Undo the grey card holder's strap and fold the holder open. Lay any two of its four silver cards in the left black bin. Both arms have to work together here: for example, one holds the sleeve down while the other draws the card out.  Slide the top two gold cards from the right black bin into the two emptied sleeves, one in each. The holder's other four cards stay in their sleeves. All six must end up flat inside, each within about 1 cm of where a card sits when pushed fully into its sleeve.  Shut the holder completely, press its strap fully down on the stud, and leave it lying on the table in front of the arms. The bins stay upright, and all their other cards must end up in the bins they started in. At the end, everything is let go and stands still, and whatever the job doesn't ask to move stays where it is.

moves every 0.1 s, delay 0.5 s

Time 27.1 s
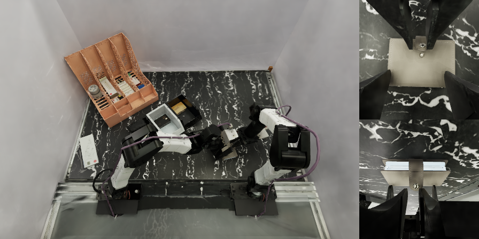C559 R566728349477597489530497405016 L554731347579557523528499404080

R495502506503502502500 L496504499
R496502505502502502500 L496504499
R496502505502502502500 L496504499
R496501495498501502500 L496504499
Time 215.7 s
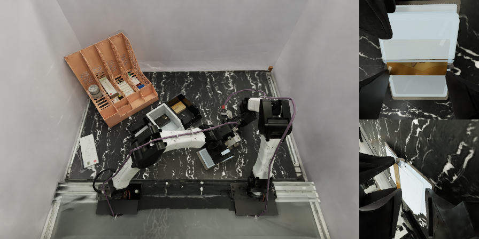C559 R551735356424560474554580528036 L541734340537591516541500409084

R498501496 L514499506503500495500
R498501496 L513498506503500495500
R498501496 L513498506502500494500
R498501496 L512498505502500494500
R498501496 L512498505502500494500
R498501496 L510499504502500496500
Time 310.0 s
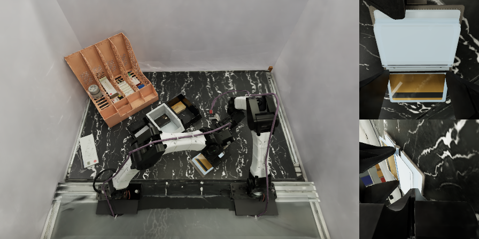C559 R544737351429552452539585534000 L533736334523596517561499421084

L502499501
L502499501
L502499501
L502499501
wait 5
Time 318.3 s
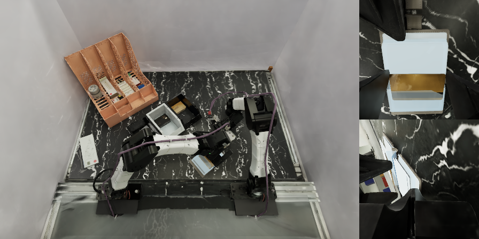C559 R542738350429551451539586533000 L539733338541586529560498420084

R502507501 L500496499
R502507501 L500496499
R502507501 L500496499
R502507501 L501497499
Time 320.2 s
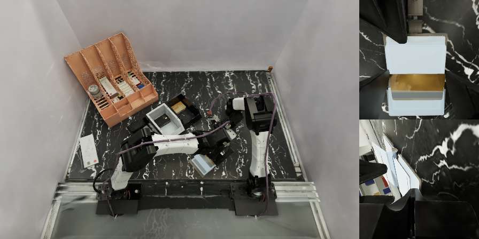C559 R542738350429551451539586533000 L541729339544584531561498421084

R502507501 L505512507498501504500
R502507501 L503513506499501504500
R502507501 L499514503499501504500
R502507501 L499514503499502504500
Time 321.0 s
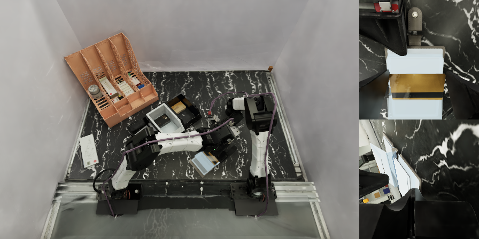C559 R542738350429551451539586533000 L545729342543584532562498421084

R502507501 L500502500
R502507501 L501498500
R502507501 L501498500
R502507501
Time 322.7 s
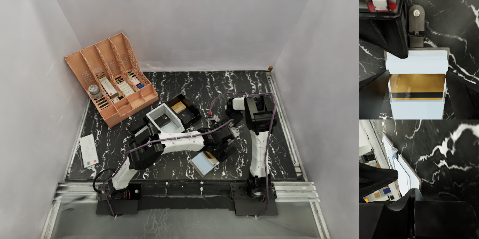C559 R542738350429551451539586533000 L545733343542586531561499421084

R502507501 L500495500
R502507501 L500495500
R502507501 L500496500
R502507501 L501497500
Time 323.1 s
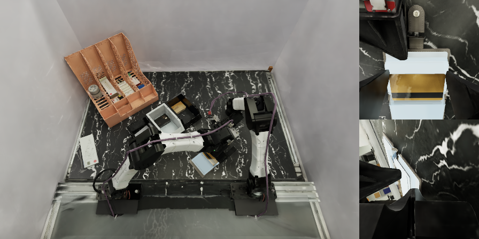C559 R542738350429551451539586533000 L544734342542585531561498421084

R502507501502499499500
R502507501
R502507501
R502507501502499499500
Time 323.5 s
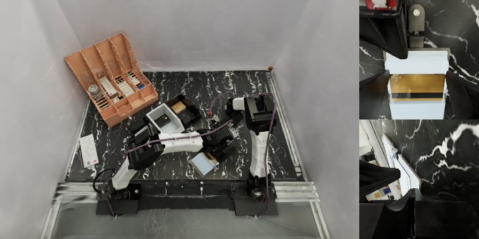C559 R542738350429551451539586533000 L544733342543585531561498421084

R502507501
R502507501 L499502499
R502507501 L499502499
R502507501 L499503499
R502507501 L499502499
R502507501
R502507501
R502507501
R502507501502499499500
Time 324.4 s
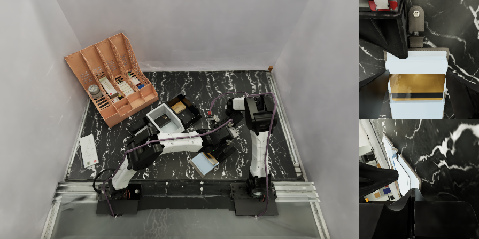C559 R542738350429551451539586533000 L544733342543585531561498421084

R502507501
R502507501
R502507501
R502507501502499499500
R502507501
R502507501
R502507501
R502507501
R502507501502498499500 L499500499
R502507501 L499500498
R502507501502499499500 L498500498
R502507501502499499500 L498499498
R502507501502499499500 L499497498
R502507501502499499500 L499498498
R502507501502499499500 L499498498
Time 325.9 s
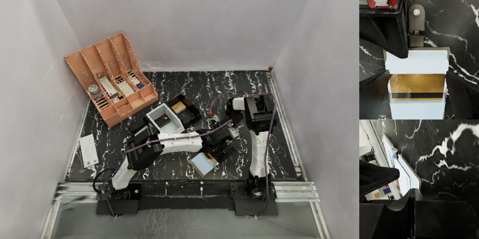C559 R542738350429551451539586532000 L544733342543585531561498421084

R502507501503498499500 L499498498
R502507501502498499500 L499498498
R502507501502499499500 L499498498
R502507501502499499500 L499498498
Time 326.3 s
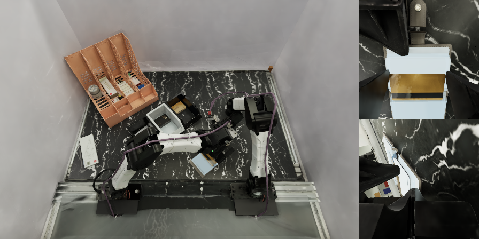C559 R542738350429551451539586532000 L543734342543585531561498421084

R502507501503498499500 L499498497
R502507501503498499500 L500498498
R502507501503498499500 L501498498
R502507501503499499500 L502498498
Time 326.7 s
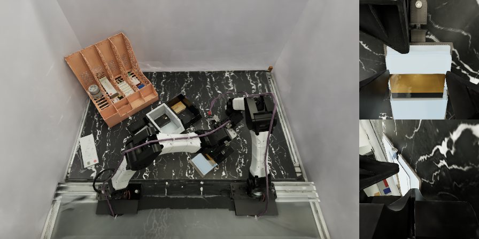C559 R542738350429551451539586532000 L542734341543585531561498421084

R502507501502498499500 L502498498
R502507501502498499500 L502498498
R502507501503498499500 L502498498
R502507501503499499500 L502498499
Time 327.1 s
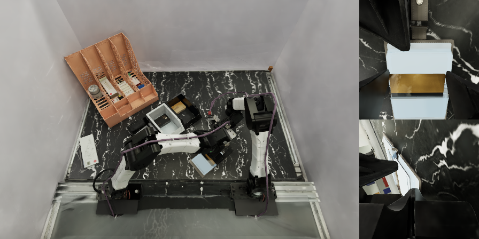C559 R542738350429551451539586532000 L541734341543585531561498421084

R502507501503499499500 L501498499
R502507501503498499500
R502507501
R502507501
R502507501503498499500
R502507501503499499500
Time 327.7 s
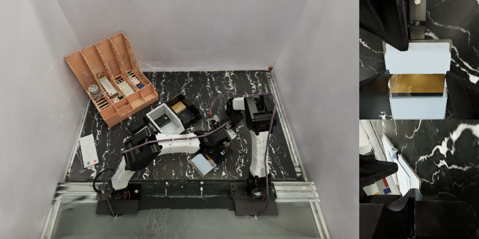C559 R542738350429551451539586532000 L541734341543585531561498421084

R502507501503499499500
R502507501503498499500 L500500500
R502506501502498499500 L500501500
R502506501 L499501500
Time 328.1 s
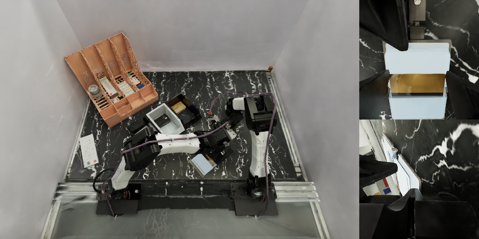C559 R542738350429551451539586532000 L541733341543585531561498421084

R502507501503499499500 L499502499
R502507501503498499500 L498502499
R502507501503498499500 L498503499
R502507501503498499500 L498503499
R502507501503498499500 L498503499
R502507501503498499500 L498503500
R502507501503498499500 L498503500
R502507501503498499500 L499502500
R502507501503498499500
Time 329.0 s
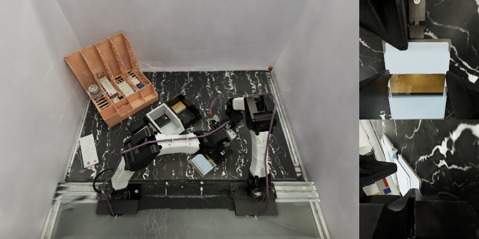C559 R542738350429551451539586532000 L541733340544585531561498421084

R502507501503498499500
R502507501503498499500
R502507501503498499500
R502507501503498499500
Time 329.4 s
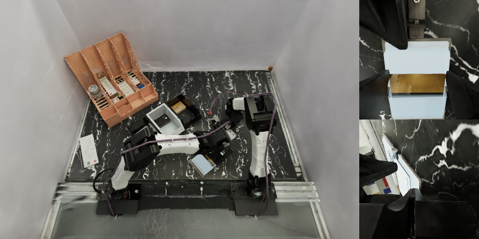C559 R542738350429551451539586532000 L541734340544585531561498421084

R502507501503498499500
R502507501503498499500
R502507501503498499500
R502507501503498499500 L500501500501500500500
R502507501503498499500 L500501500502500499500
R502507501503498499500
R502507501503498499500 L500500500502500498500
R502507501503498499500 L500500500502500497500
R502507501503498499500 L500501500502500497500
R502507501503498499500
R502507501503498499500
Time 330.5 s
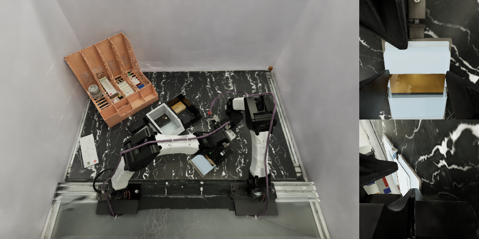C559 R542738350429551451539586532000 L541734340544584532561498421084

R502507501503498499500
R502507501503498499500
R502507501503498499500
R502506501
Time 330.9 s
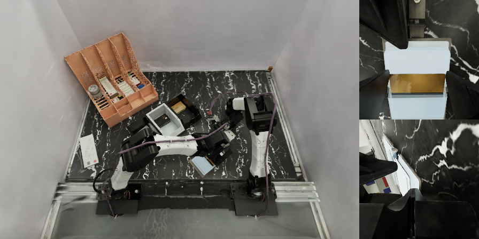C559 R542738350429551451539586532000 L541734340546582534561498421084

R502506501
R502506501
R502506501
R502506501
R502506501
R502506501
R501506501
R502506501 L501501502
R502506501 L503500503
R502506501 L505500504
R502506501 L507500505
R502506501 L509499506
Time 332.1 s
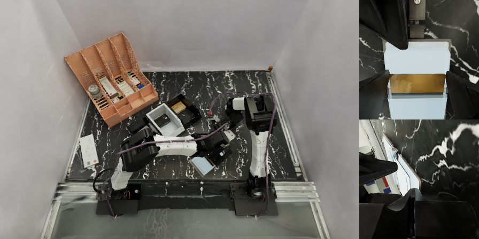C559 R542738350429551451539586532000 L541733340547581534561498421084

R502506501 L511499507
R502506501 L508499506
R502506501 L504501505499500504500
R502506501 L501501504498500505500
R502506501 L500501504498500506500
R502506501 L498503503498500506500
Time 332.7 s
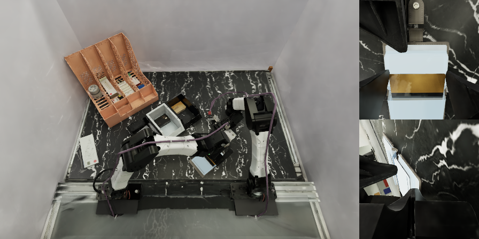C559 R542738350429551451539586532000 L544732341549580535561497421084

R502506501 L496505502498500506500
R502506501 L495507502499500505500
R502506501 L495508501499500505500
R502506501 L495507501499500504500
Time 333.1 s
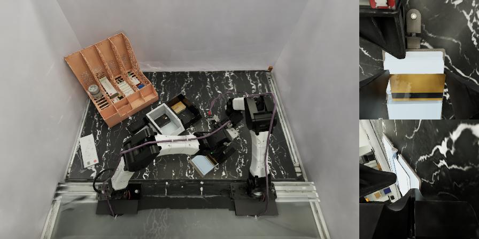C559 R542738350429551451539586532000 L545730342549580535561497421084

R502506501 L495506501499501504500
R502506501 L497504501
R502506501 L497503501
R502506501 L497503502
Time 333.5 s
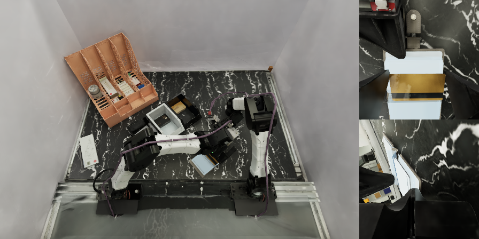C559 R542738350429551451539586532000 L545730342547581534561498421084

R502506501 L497503502
R502506501 L498503502
R502506501 L499502502
R502506501
R502506501
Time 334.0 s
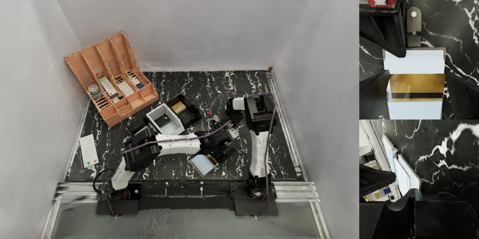C559 R542738350429551451539586532000 L544731341546582534561498421084

R502506501
R502506501
R502506501
R502506501
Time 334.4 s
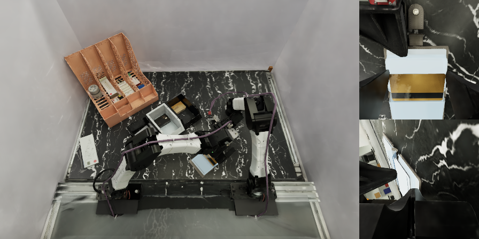C559 R542738350429551451539586532000 L544732342545583533561499421084

R502506501
R502506501
R502506501
R502506501
R502506501 L501501500
R502506501
R502506501
R502506501
R502506501
R502506501
R502506501
R502506501
R502506501
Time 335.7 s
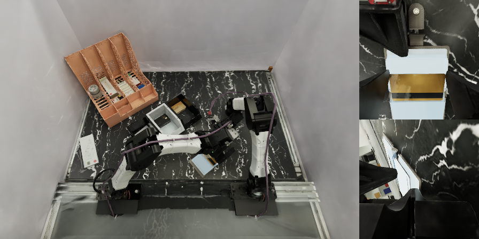C559 R542738350429551451539586532000 L544732342545583533561500420084

R502506501
R501506501
R502506501
R502506501
R502506501
R502506501 L500499500
R502506501 L499499499
R502506501 L498500498
R502506501 L497500498
R502506501 L496501497
R502506501 L495501496
R502506501 L493502496
R502506501 L492502495
R502506501 L491502494
R502506501 L491501494
R502506501 L492500494
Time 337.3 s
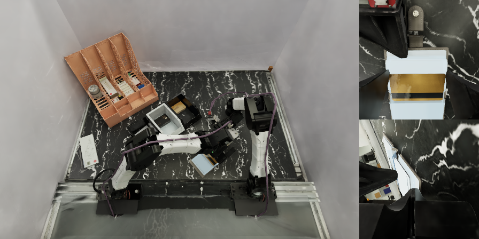C559 R542738350429551451539586532000 L544732342545582534561499420084

R502506501 L493499495
R502506501 L493498495
R502506501 L493498495
R501506501 L493498495
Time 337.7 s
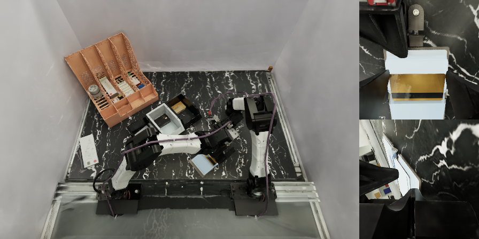C559 R542738350429551451539586532000 L544733342545583534561500420084

R502506501 L493498495
R502506501 L494498496
R502506501 L497496498
R502506501 L499496499
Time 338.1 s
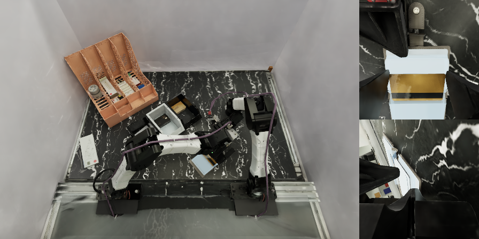C559 R542738350429551451539586532000 L543733342545583534561499420084

R502506501 L500496499
R502506501 L500497499
R502506501 L500497499
R502506501 L500498499
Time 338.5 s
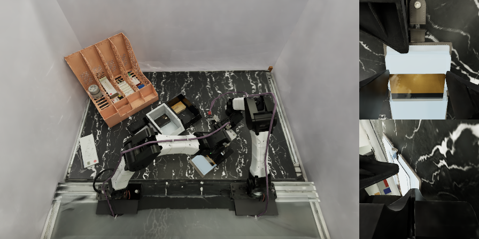C559 R542738350429551451539586532000 L542734341545583533561499420084

R501506501 L501498499
R502506501 L501498500
R502506501 L501498500
R502506501 L502498500
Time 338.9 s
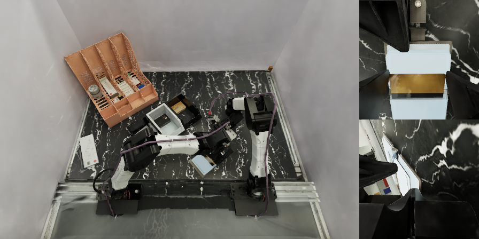C559 R542738350429551451539586532000 L542733341544583533561500420084

R502506501 L502498500
R502506501 L502498500
R502506501 L502498500
R502506501 L502498501
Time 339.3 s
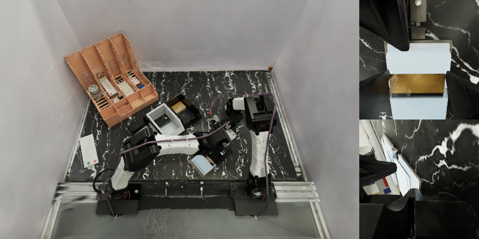C559 R542738350429551451539586532000 L541733341544583533561499421084

R502506501 L501498500500500498500
R502506501 L500498499
R502506501 L499499498
R502506501 L497500497501500498500
R502506501 L495502496
R502506501 L495501495
R501506501 L496502496
R501505501 L495503496501499498500
